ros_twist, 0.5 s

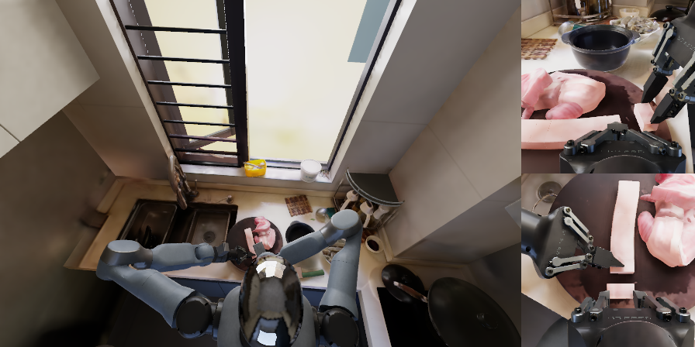R 289 46 289, 30 16 -94, 47 -88 0, 31. L 330 68 271, 25 -78 -57, -95 -30 0, 0. Camera -56 25 1433, 64 4 -76, 8 -100 2

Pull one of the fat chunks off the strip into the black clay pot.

right_twist: {linear: {x: 0.000, y: -0.001, z: 0.024}, angular: {x: 0.00, y: 0.00, z: 0.00}}
right_gripper: {position: 0.029}
left_twist: {linear: {x: 0.000, y: 0.000, z: 0.000}, angular: {x: 0.00, y: 0.00, z: 0.00}}
left_gripper: {position: 0.000}
